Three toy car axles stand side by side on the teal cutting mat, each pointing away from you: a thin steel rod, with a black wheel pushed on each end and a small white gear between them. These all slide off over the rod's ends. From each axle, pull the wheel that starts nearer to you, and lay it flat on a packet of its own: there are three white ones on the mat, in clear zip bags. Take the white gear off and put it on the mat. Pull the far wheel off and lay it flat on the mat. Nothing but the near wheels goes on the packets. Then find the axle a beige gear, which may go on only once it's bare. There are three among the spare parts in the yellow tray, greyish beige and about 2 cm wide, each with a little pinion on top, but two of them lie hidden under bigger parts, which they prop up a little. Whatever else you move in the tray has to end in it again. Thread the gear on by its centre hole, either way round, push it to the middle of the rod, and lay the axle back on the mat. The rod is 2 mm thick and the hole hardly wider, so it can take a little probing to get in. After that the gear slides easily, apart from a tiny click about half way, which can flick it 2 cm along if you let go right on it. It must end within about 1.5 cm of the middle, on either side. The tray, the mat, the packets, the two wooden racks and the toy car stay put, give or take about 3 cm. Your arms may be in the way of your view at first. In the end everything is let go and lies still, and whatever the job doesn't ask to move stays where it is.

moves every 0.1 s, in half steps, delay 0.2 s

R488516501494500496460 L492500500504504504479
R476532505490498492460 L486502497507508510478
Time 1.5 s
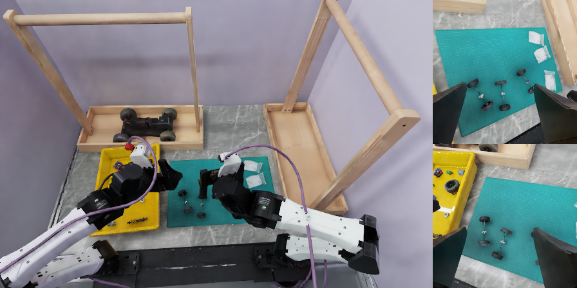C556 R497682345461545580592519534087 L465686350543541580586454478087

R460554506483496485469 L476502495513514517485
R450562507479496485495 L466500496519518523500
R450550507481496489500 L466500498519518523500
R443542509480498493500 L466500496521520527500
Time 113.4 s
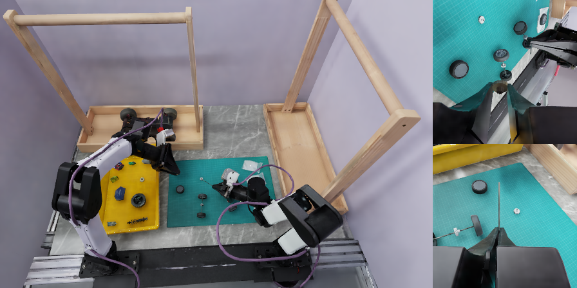C556 R498723353413524542541488591001 L469713367581558500556421474019

L549452486532560460500
L555454485530558459500
L557464477524546463500
L555470475518534467500
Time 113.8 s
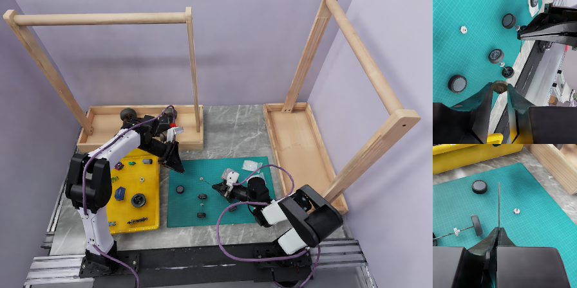C556 R498723353413524542541488591001 L474712367584551485539421452019

L551470479513522471500
L545470488509516474500
L538476494507510476500
L536478496507508478500
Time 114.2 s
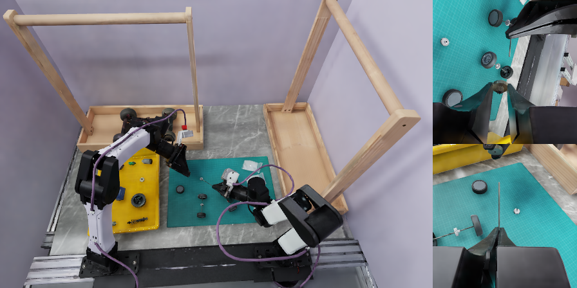C556 R498723353413524542541488591001 L480713363584548476528422444019

L534478498507506478500
L534480494503504478500
L532480494501504480500
L532478494501504480500
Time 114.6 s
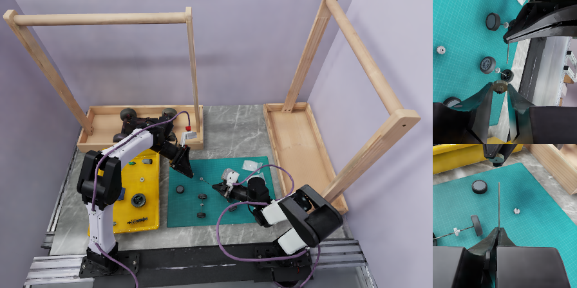C556 R498723353413524542541488591001 L483714362584548475526423442019

L528470497503504480500
L522470497503504480500
L518470497501504480500
L516468497501504480500
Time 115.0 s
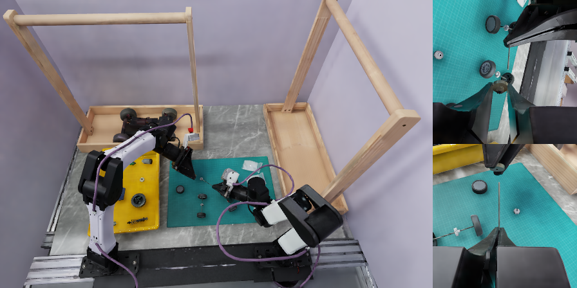C556 R498723353413524542541488591001 L485715362585547475526423442019

L516468495501504480500
L516468495501504480500
L514470495501504482500
L512470495501502486500
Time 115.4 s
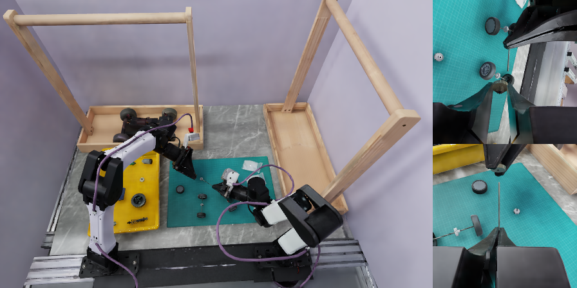C556 R498723353413524542541488591001 L485715362585546475524423441019

L508476496501502490500
L506480496500502494500
L502484498
L500488500
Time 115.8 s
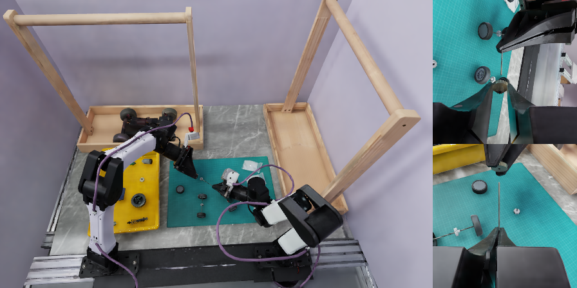C556 R498723353413524542541488591001 L487713361588541474520421442019

L498490500
L498494500
hold
hold
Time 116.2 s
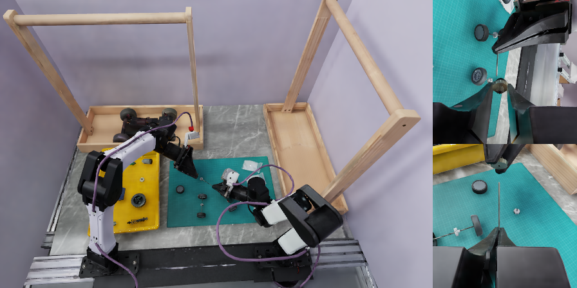C556 R498723353413524542541488591001 L487711361588540474518421442019

hold
hold
L500500504
L500500506
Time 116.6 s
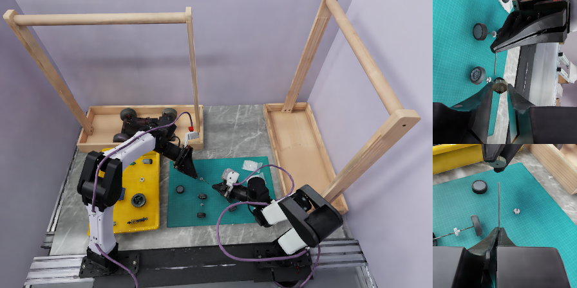C556 R498723353413524542541488591001 L487711361588540474519420442019

L502500506
L500502504
L500506502
L500506502
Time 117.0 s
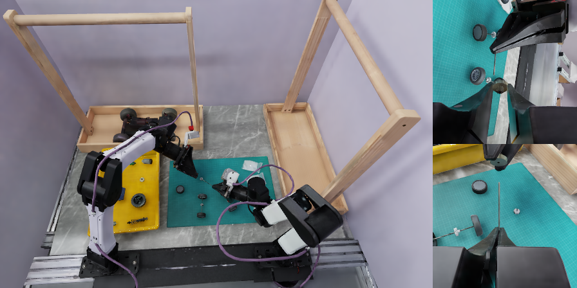C556 R498723353413524542541488591001 L487711361588540474518421441019

L500506502
L500510502
L502514500
L502520500
L504526500500500500500
L504532500
L504532498
L502532494
